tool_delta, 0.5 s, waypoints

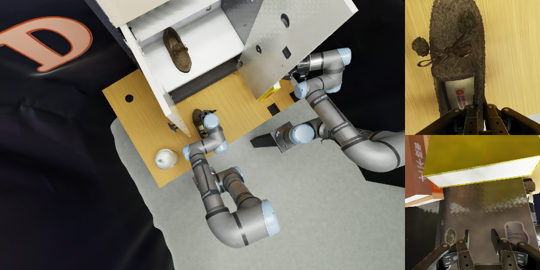R 357 932 419, -90 43 0, 0 0 -100, 42. L 44 1192 122, 1 100 -7, 94 1 34, 10. Camera 1288, 0 100 8, 100 0 0

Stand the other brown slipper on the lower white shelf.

R500500500500500500499 L543507436519520564490
